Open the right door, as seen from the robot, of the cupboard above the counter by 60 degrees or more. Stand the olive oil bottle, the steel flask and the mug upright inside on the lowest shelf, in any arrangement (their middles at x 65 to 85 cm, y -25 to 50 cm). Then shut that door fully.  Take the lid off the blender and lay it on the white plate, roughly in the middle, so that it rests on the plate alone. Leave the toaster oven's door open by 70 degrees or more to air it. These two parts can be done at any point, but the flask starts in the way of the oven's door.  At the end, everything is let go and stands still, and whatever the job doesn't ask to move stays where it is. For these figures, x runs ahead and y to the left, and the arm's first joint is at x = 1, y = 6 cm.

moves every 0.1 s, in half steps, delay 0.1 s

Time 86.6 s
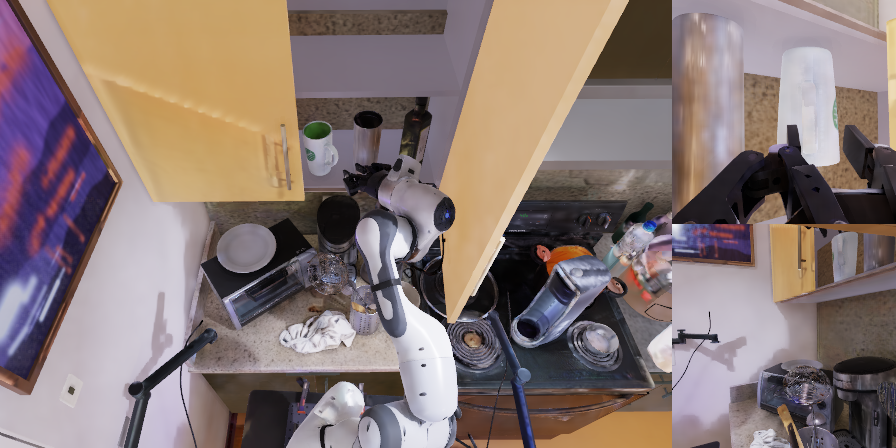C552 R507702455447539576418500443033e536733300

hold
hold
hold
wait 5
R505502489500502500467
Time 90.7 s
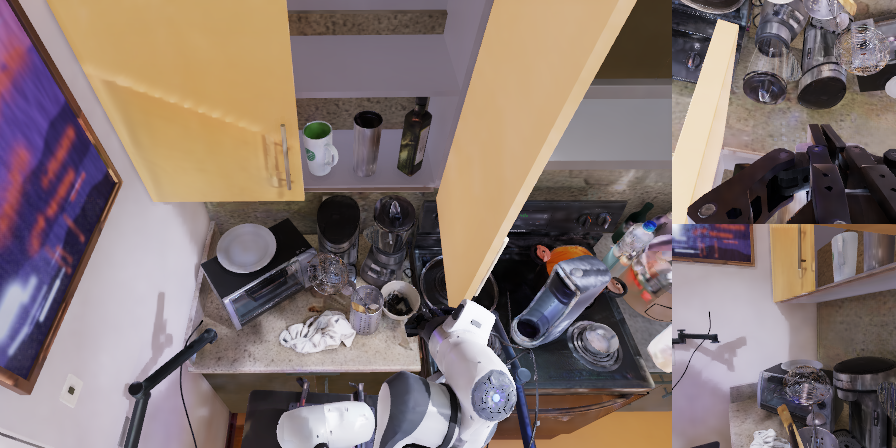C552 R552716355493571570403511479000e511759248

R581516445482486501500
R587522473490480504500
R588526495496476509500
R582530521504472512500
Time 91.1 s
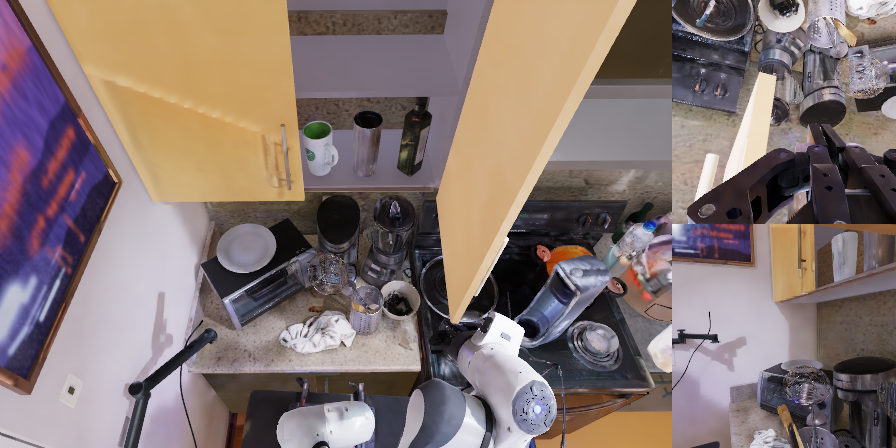C552 R563719351489573567404508475000e515758250

R572528534508470512500
R560524538511472511500
R542514530510478508500
R533508524510482506500
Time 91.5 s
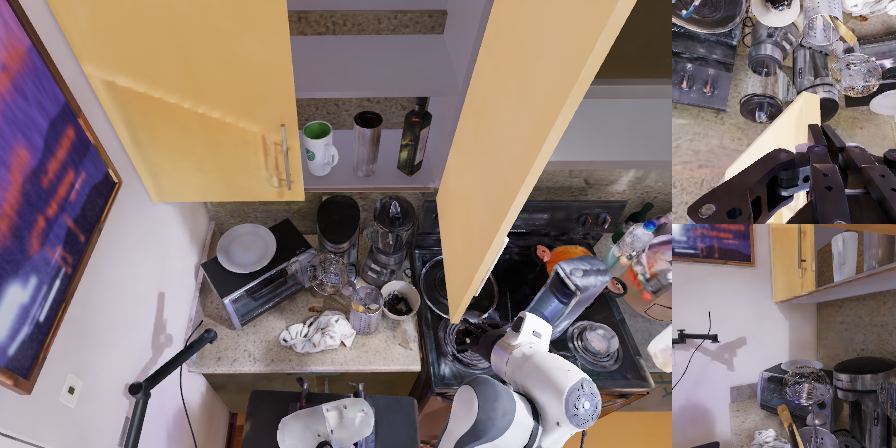C552 R573725356477570568406502465000e524759253

R527502520511484505500
R523502518511484505500
R519500517511484505500
R517500518510484506500
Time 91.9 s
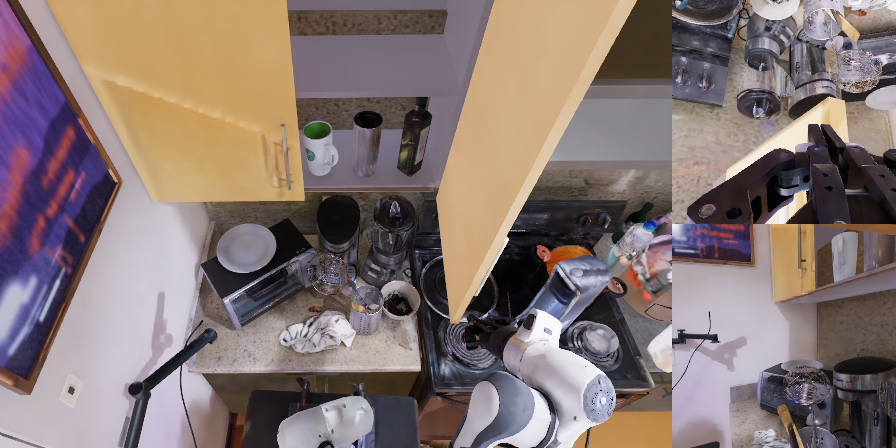C552 R577727359473568568407502462000e528760255

R513498516510486506500
R513498516510486506500e521502511
R511496515513486505500
R507496514511486505500
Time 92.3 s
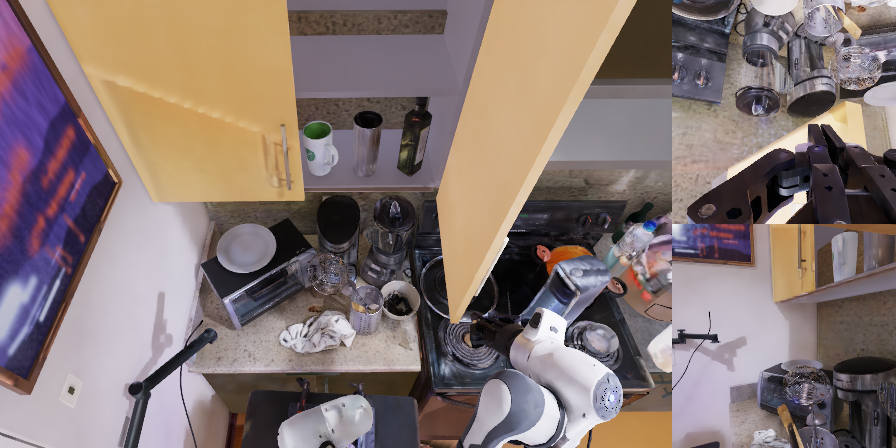C552 R579728360471566569408501461000e530760256

R502492510509488504500
R499490508509488504500
R498488506509488504500
R496488505507488503500
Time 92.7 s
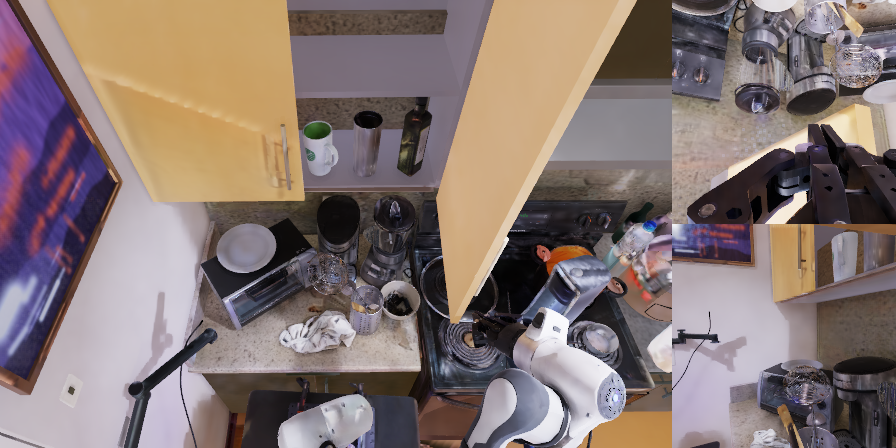C552 R580729361470565569409501460000e531761256

R497490503507490503500
R497490503507490503500
R497492503506492502500
R499494502504494502500
hold
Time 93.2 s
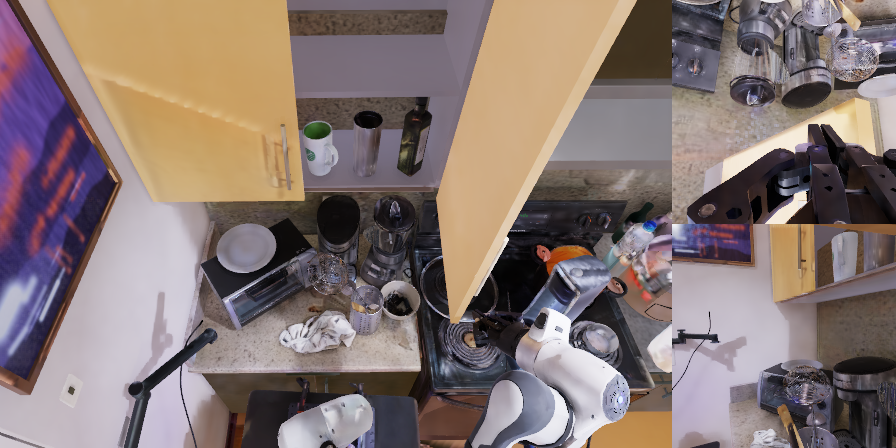C552 R580727362466562571410501456000e532761257

hold
R497502497
R497504497
R497504497
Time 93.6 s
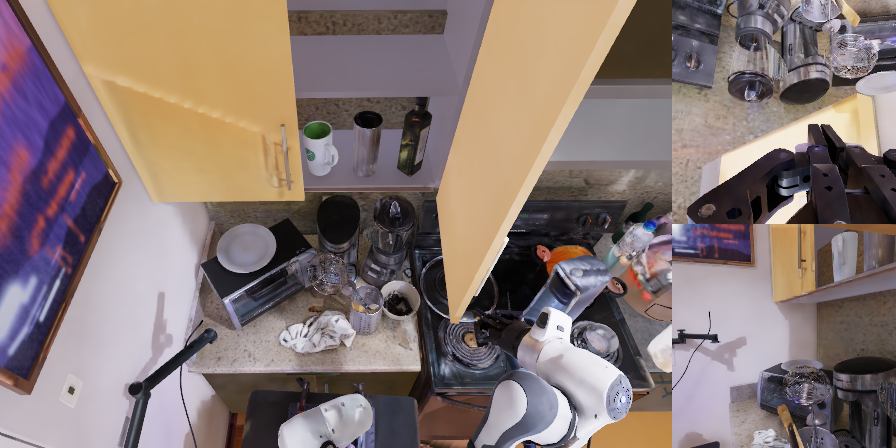C552 R580727362466562571410501456000e533761257

R497504497
R497502497
R499502497
hold
hold
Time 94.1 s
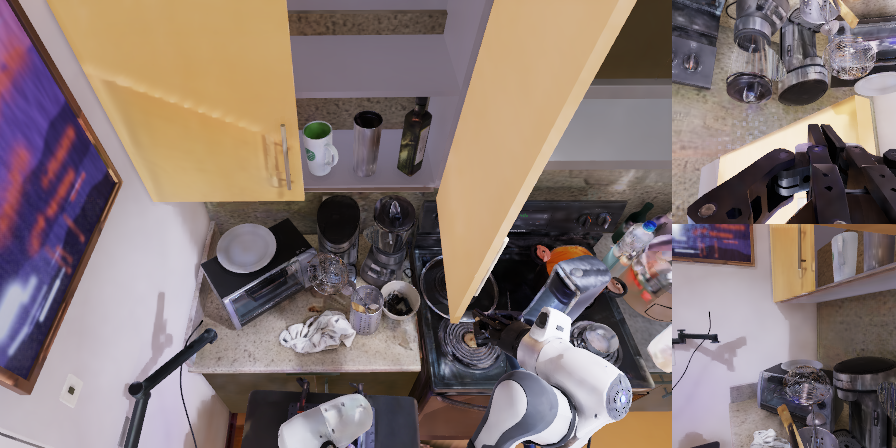C552 R579727362465562570411501455000e532761257

R500504504499500502500
R501508509501498503500
R477508525
R454510539
R427508546503500503500
R410506545505506504500
R400504537505510504500
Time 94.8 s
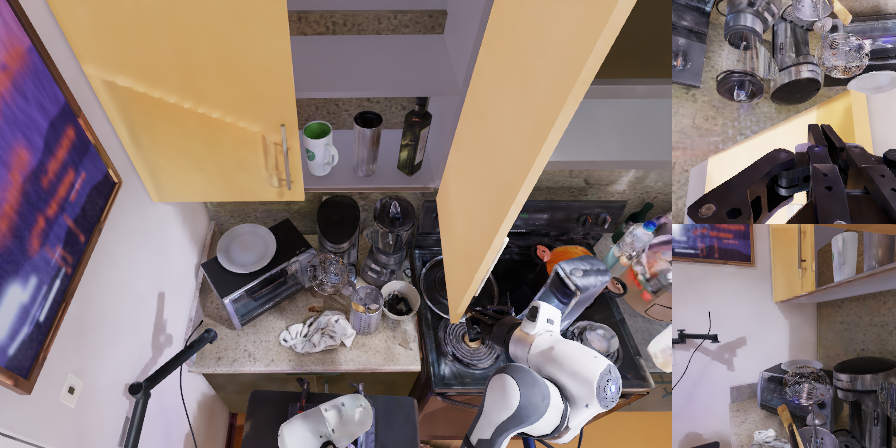C552 R572728368463562569411500453000e530761255

R391506529507512503500
R386506524507514503500
R389508523509514504500
R389510528509514504500
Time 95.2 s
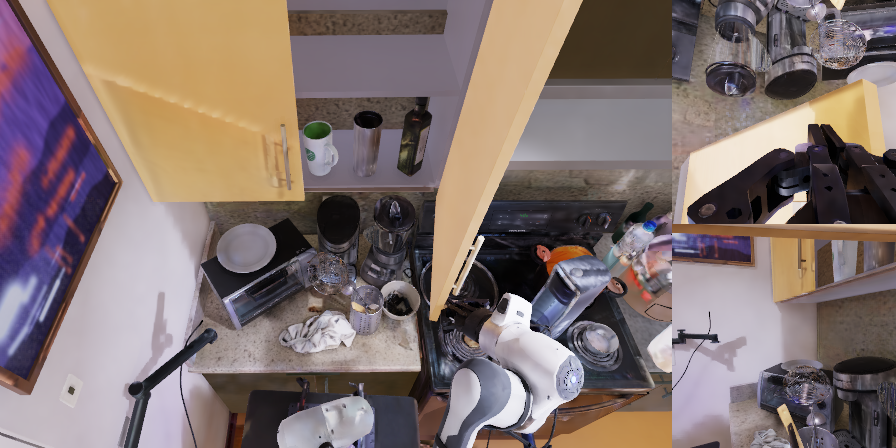C552 R559727370466562571410500457000e525763251

R392510531509514504500
R393510534508514506500
R395510539508514506500
R396510543509514504500
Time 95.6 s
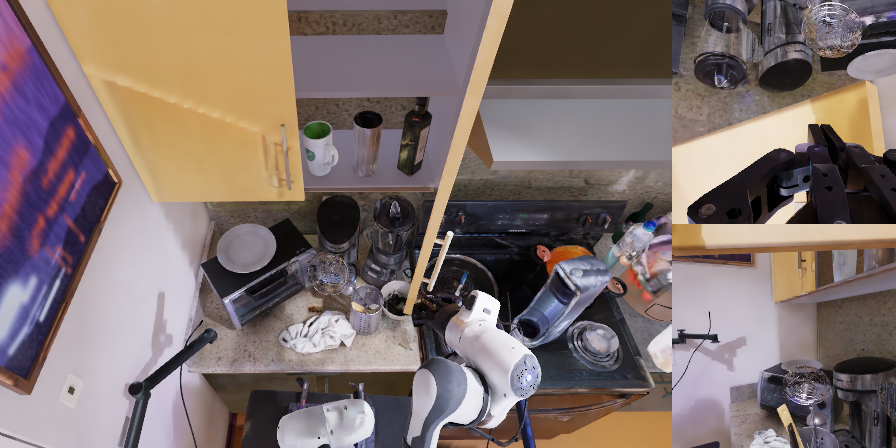C552 R545727375469560574408500461000e518765247

R399510545509514504500e446520473
R400510548509514504500e446514478
R403510551509516504500
R409510553507516503500
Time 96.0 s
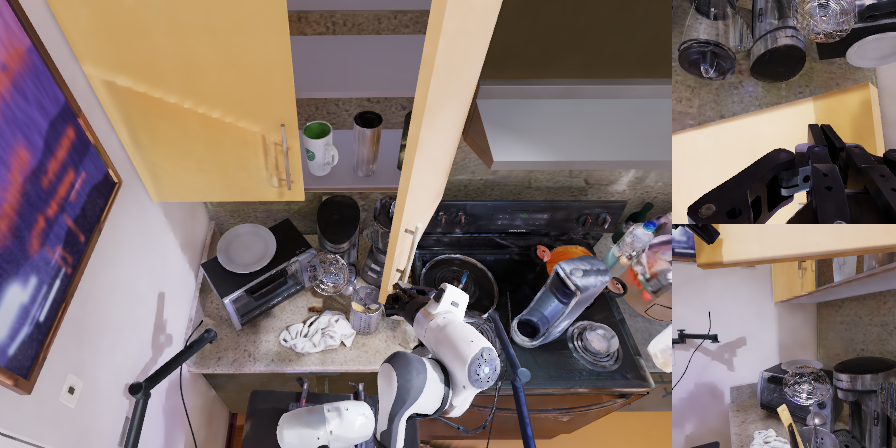C552 R531727381471557577406500465000e513765245

R412510557507516503500
R414510562507516503500
R418510563509516504500
R422510569510516502500
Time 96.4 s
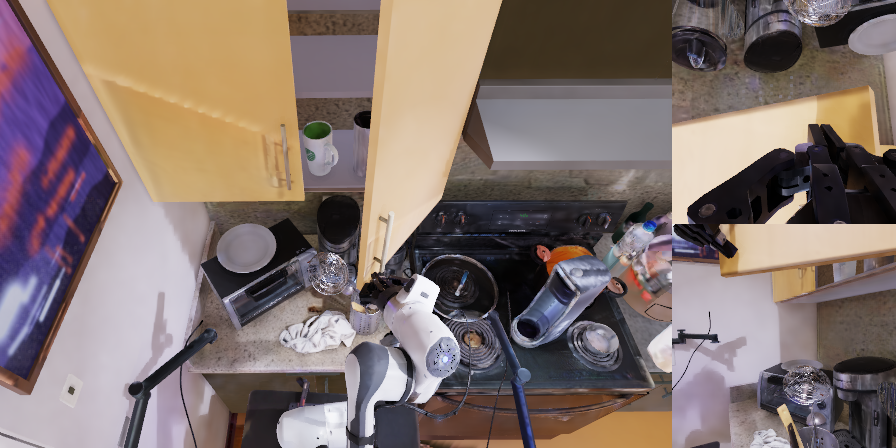C552 R518728389475555580405500470000e509764245

R426510574508516501500
R430510575508516501500
R434508581508516501500
R437508584510516502500
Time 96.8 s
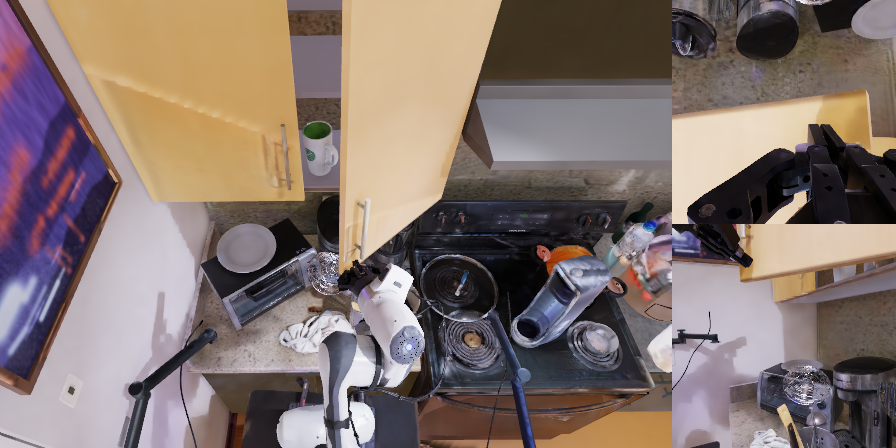C552 R506728401479552583403500475000e506759247

R441508586510516502500
R446508588510516502500
R447508591510516502500
R452506590510516502500
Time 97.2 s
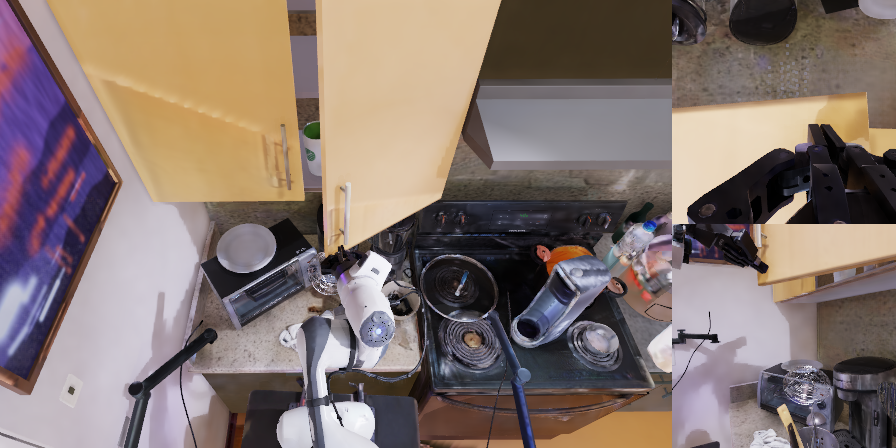C552 R499728411482548586402500479000e504753251

R457506595510516502500
R460506598510516502500
R462506597510516502500
R465504600511516500500
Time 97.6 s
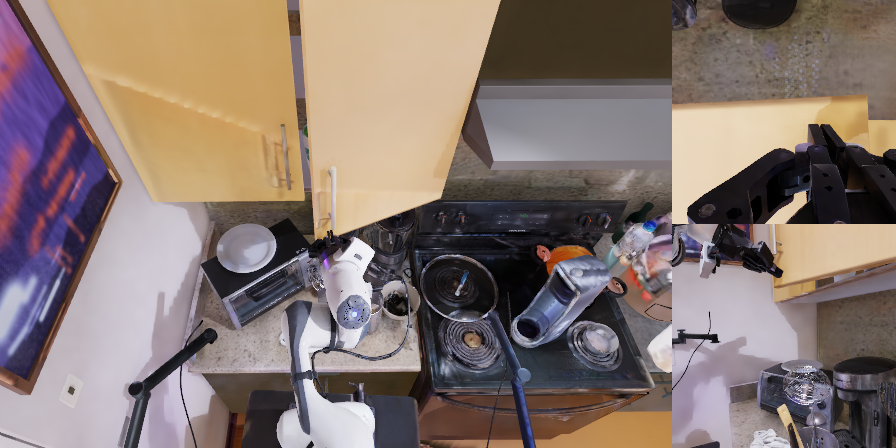C552 R492729424486545588401500485000e501744258

R469502602511516500500
R471498601511516500500
R477494603513516501500
R481490598513514501500
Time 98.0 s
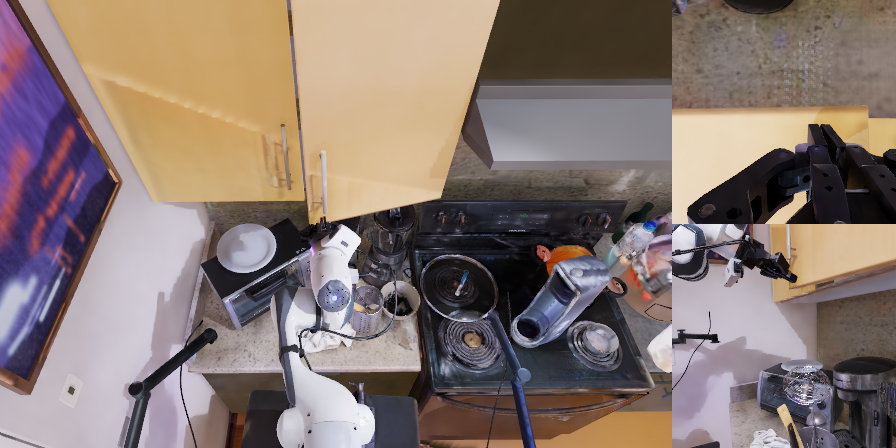C552 R487731439493541591400500492000e495734269

R485488589510512502500
R488488575508510501500
R490484561508508501500
R488482549509506499500
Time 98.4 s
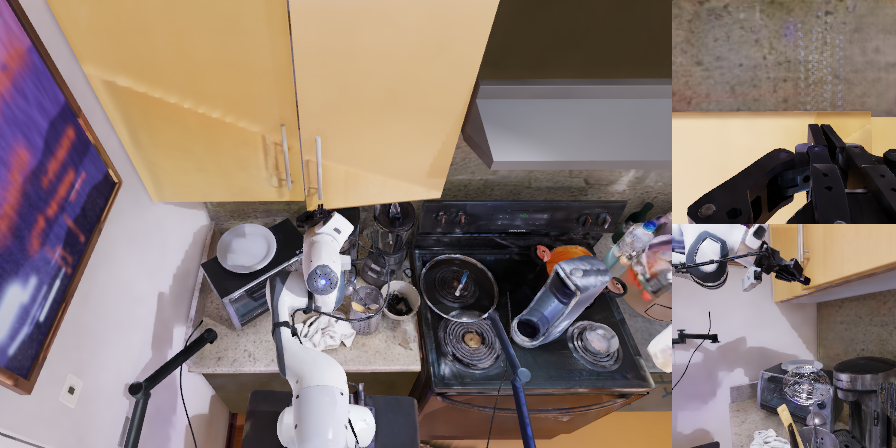C552 R486732450496539592400500496000e492728278

R488482539509506499500
R490482530509504499500
R492484520509504499500
R491484518508504501500
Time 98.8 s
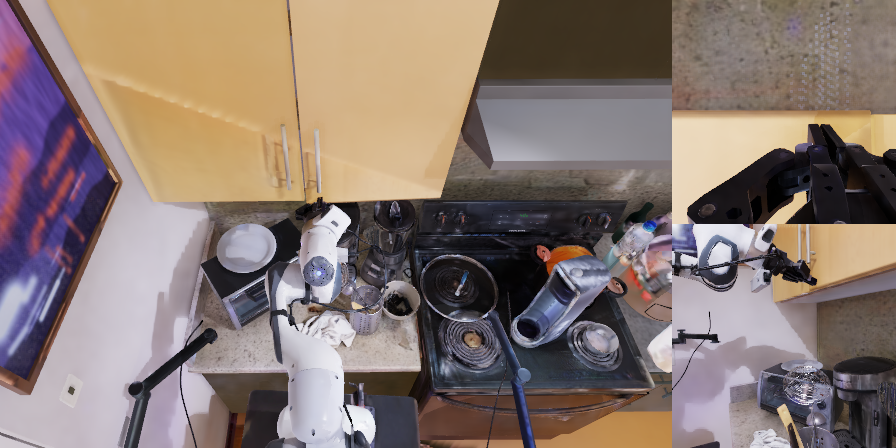C552 R486731455497538592400500497000e490726283

R491484518508504501500
R491484518507504499500
R490484520507504499500
R489484515507502499500
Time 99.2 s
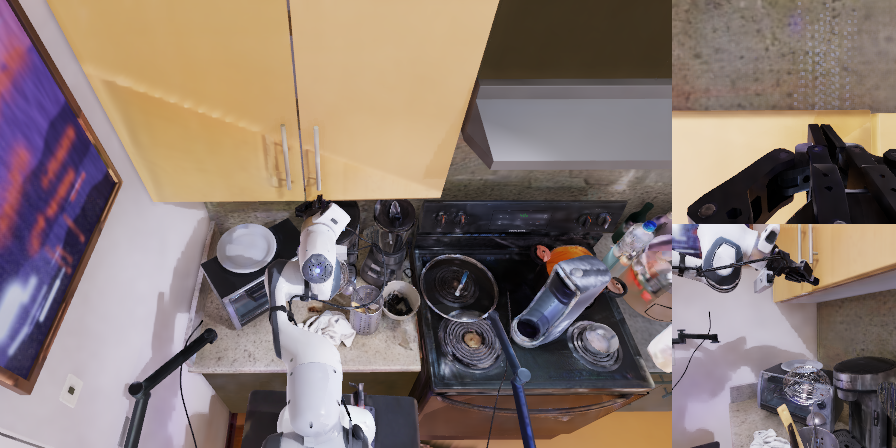C552 R486731457498538593400500498000e489725285

R491484511507502499500
R491484505507502499500
R490484502507502499500
R491484501507502499500
